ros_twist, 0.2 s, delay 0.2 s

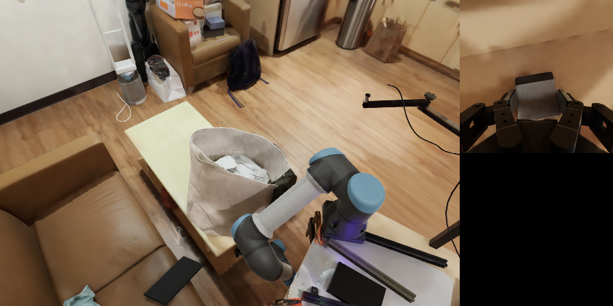R 379 -59 -600, 34 -48 -81, -81 -58 1, 53. Camera 347 519 1032, 11 -61 -79, -98 -18 0

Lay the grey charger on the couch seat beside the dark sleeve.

twist: {linear: {x: -0.027, y: 0.023, z: 0.008}, angular: {x: 0.22, y: 0.03, z: -0.27}}
gripper: {position: 0.014}
